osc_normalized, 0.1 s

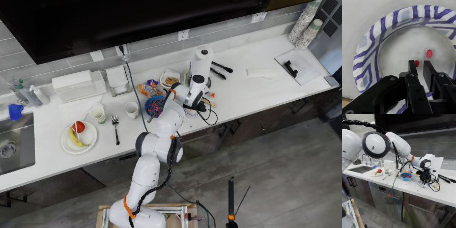R 702 -313 29, 4 -1 -100, 26 97 -1, 16. Camera -52 -147 1360, 47 -1 -88, -1 -100 0

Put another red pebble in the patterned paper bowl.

[-0.010, 0.014, 0.057, -0.003, 0.004, 0.056, 0.51]
